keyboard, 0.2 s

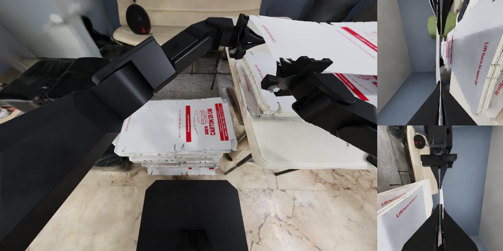R 263 199 330, -17 -1 99, 9 -100 0, 2. L 238 197 433, 99 7 -7, -7 100 0, 2. Base. Camera 408, 1 87 50, 100 -1 0

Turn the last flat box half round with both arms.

R> d2 f4 s2 x2 L> f1 x2
